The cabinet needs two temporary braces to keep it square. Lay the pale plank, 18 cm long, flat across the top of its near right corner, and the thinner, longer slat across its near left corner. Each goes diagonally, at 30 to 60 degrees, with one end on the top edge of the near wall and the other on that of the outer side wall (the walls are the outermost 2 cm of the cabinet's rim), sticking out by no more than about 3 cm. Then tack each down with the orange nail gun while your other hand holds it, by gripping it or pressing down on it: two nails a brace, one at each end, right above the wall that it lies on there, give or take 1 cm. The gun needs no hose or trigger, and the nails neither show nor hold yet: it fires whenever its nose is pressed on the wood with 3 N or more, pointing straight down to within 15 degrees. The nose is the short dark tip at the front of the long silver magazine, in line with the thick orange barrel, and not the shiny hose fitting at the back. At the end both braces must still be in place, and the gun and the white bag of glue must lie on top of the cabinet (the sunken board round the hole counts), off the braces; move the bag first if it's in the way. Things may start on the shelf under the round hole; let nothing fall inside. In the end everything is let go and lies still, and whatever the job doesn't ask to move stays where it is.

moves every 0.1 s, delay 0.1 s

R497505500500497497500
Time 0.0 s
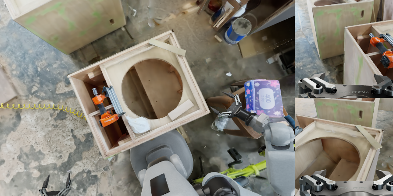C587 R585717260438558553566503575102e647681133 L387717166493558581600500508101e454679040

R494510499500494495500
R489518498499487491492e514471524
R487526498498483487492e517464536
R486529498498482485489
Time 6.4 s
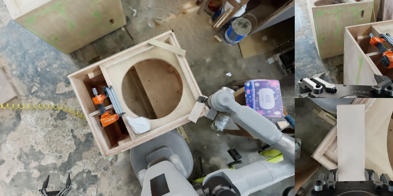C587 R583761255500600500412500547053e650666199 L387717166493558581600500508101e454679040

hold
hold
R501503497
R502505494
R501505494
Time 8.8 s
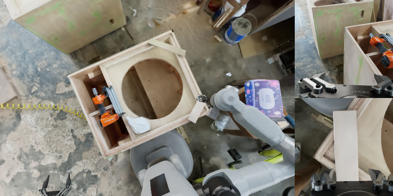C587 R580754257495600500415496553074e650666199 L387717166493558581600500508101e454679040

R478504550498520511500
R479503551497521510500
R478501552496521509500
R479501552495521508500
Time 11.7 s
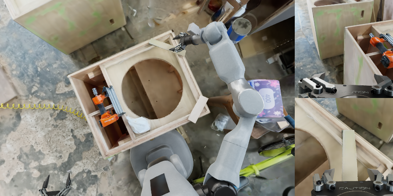C587 R533754343446583514533506594070e599671249 L387717166493558581600500508101e454679040

R494525500
R494519501
R495514501
R497506502500500501460
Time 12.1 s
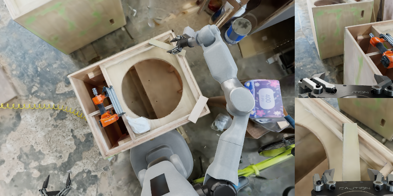C587 R531761343447584513532506595070e594675250 L387717166493558581600500508101e454679040

R500502501500500501460
R501501500500500500460
R500501500500500500462
R500500499500500500463
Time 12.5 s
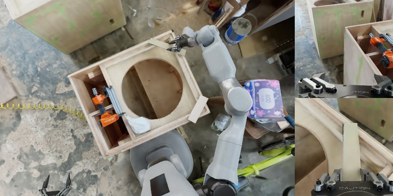C587 R530762344446583513532506595039e593676251 L387717166493558581600500508101e454679040

R501500499500500500463
R500500499500500500463
R500500500
hold
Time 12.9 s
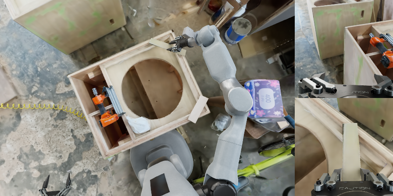C587 R530762344446583513532506595039e595675250 L387717166493558581600500508101e454679040

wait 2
R500490500
R500479500
R491474491
R482476480499498501490
R469487465499496502490
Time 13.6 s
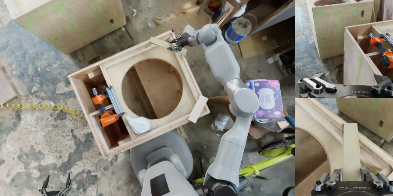C587 R529754340447584512532507595039e599672249 L387717166493558581600500508101e454679040

R463496459499497503490
R462501451498497503490e520491491
R462501451499497502490e516490493
R466501450499497501490
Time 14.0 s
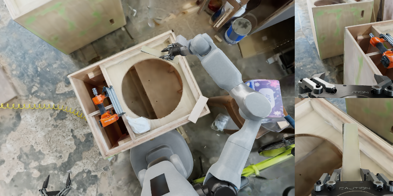C587 R516753326444582511530508595039e607669246 L387717166493558581600500508101e454679040

R465500449499497502490
R466500450499497502490
R466500449499497502490e505491498
R467499449e502488499
